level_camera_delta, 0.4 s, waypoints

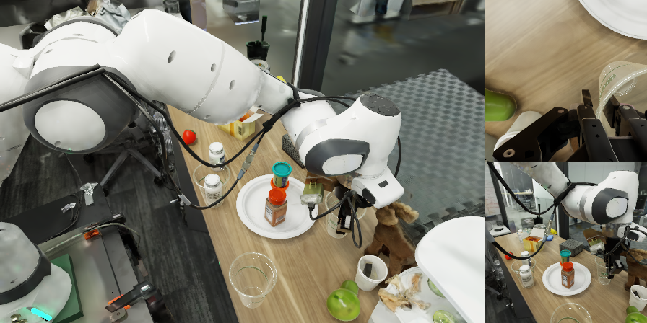R 233 668 456, 1 100 -3, 27 2 96, 13. Camera 742, 0 70 71, 100 0 0

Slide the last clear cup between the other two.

R432498450503566500499
